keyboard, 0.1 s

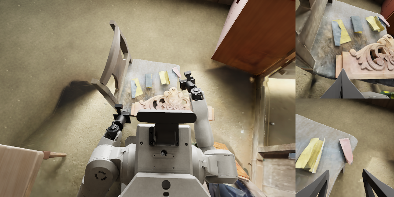R 251 1181 531, -24 58 78, 96 -1 29, 53. L -142 1117 279, 23 62 75, 96 -25 -8, 0. Camera 1290, -1 95 31, 100 1 0

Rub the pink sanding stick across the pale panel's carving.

R> a5 f9 w13 k2 q2 L> d8 f10 w5 e4 j2
